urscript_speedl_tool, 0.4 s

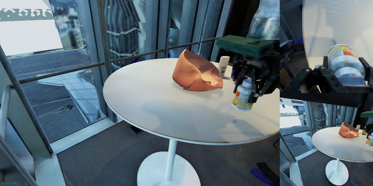R 326 229 369, 1 100 0, -14 0 99, 56. Camera 328, -1 50 87, 100 3 0

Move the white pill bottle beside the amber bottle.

speedl(in_tool([-0.052, 0.039, 0.002, 0.00, 0.02, 0.04]), a=5)
rq_move(209)
